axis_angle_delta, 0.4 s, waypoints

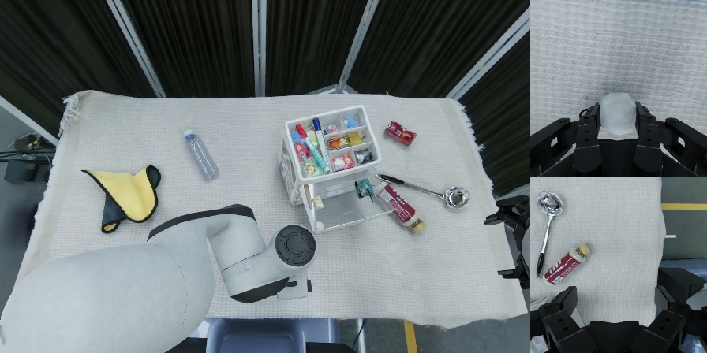R 333 -448 319, -2 -2 -100, -100 -1 2, 85. L 313 -68 46, -1 1 -100, -13 99 1, 35. Camera 246 -18 852, 37 1 -93, 3 -100 1

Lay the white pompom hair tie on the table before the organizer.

right position: -0.1 0.0 0.0; rotation: 0.35 0.75 0.56 0.3
left position: 0.0 0.0 -1.8; rotation: -0.68 -0.55 0.49 0.9; gripper: 0.0
